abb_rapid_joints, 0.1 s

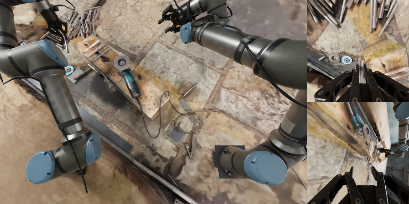R joints -65 -125 -82 -28 127 -133, 703 -57 342, 12 76 -64, 10 64 77, 60. L joints -67 -158 -17 -113 92 3, 784 613 186, -29 -10 -95, 32 -95 0, 17. Camera 76 -5 873, 33 0 -94, 0 -100 0
T_ROB_R: MoveAbsJ [-64.6,-125.2,-82.1,-28.4,127.3,-133.0], vmax, fine, tool0;
T_ROB_R: g_MoveTo 60.4;
T_ROB_L: MoveAbsJ [-67.5,-158.3,-17.4,-113.3,91.9,3.5], vmax, fine, tool0;
T_ROB_L: g_MoveTo 17.5;

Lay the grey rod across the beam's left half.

T_ROB_R: g_MoveTo 60.5;
T_ROB_L: MoveAbsJ [-71.2,-157.6,-19.5,-110.5,95.0,13.7], vmax, fine, tool0;
T_ROB_L: g_MoveTo 0.2;
